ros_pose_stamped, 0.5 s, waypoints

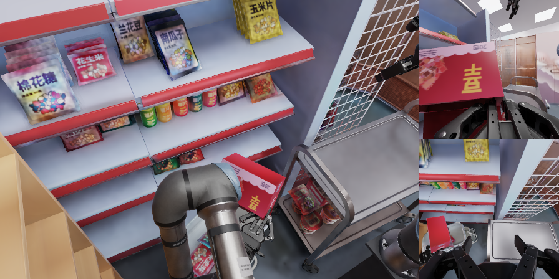R 379 -411 475, 50 1 -87, 2 -100 0, 88. L 314 -48 58, 49 -86 12, -87 -50 -1, 14. Camera 10 327 1024, 55 -27 -79, -44 -90 1
right_pose: {position: {x: 0.3792, y: -0.4108, z: 0.4753}, orientation: {x: -0.966, y: -0.007, z: -0.258, w: 0.004}}
right_gripper: {position: 0.0876}
left_pose: {position: {x: 0.3139, y: -0.0478, z: 0.0578}, orientation: {x: 0.572, y: -0.336, z: 0.648, w: 0.374}}
left_gripper: {position: 0.0136}

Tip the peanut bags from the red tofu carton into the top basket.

left_pose: {position: {x: 0.3619, y: -0.0369, z: 0.1183}, orientation: {x: 0.654, y: -0.071, z: 0.552, w: 0.513}}
left_gripper: {position: 0.0001}
